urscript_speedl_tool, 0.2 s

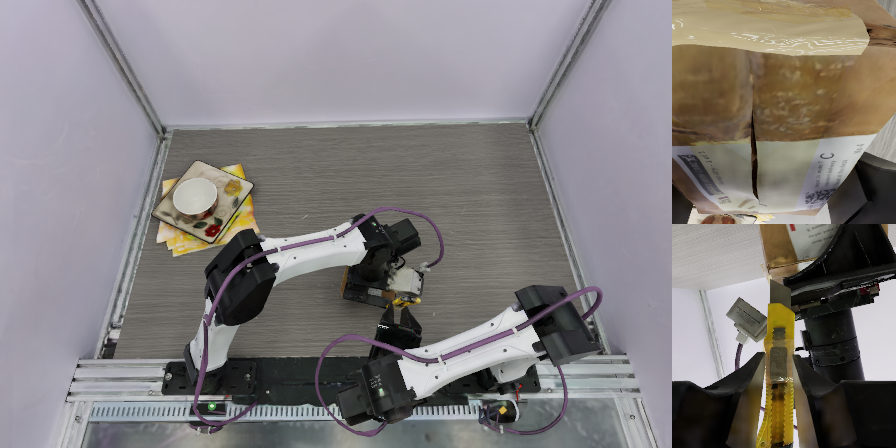R 92 774 260, 3 64 76, -96 -18 20, 24. L 22 888 376, 6 100 8, -23 9 -97, 81. Camera 956, -3 86 51, 100 3 0

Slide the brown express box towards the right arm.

speedl(in_tool([-0.001, 0.002, 0.000, 0.00, 0.00, 0.00]), a=5) # right
rq_move(255) # right
speedl(in_tool([0.000, 0.002, 0.026, 0.00, 0.00, 0.00]), a=5) # left
rq_move(51) # left
